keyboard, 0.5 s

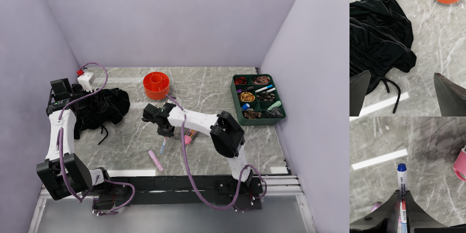R -23 881 413, 9 93 35, 97 0 -25, 10. L -331 739 502, 32 60 74, 94 -12 -31, 86. Camera 956, 2 86 50, 100 -2 0

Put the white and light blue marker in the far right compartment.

R> d88 r34 w44 i8 e12 l4 x10
